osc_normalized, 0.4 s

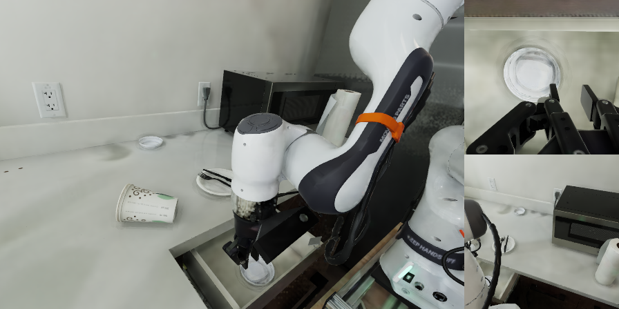R 232 365 -42, 1 -15 -99, -4 99 -15, 30. Camera -14 658 396, 70 -57 -42, -59 -80 11

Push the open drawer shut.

[-0.304, 0.024, 0.099, 0.106, -0.072, 0.012, 0.31]
